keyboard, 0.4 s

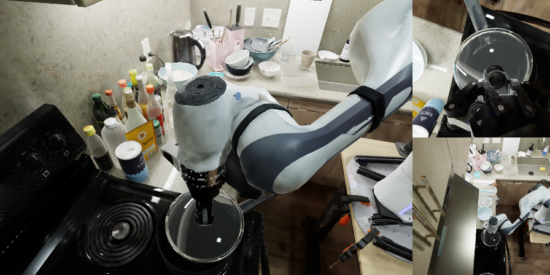R -7 503 264, 0 100 0, 6 0 -100, 35. Camera 686, 0 69 72, 100 0 0

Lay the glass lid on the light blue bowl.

> d1 r18 x35
